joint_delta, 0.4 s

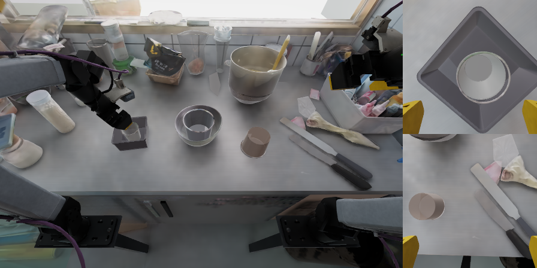R joints -12 76 98 -84 -6 -11, 269 -379 323, 47 1 -88, 2 -100 0, 93. L joints -5 92 69 -53 8 32, 335 287 126, 23 -17 -96, -62 -79 -1, 81. Camera -75 1 568, 61 -1 -79, 0 -100 1

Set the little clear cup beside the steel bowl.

L493516497508521521499
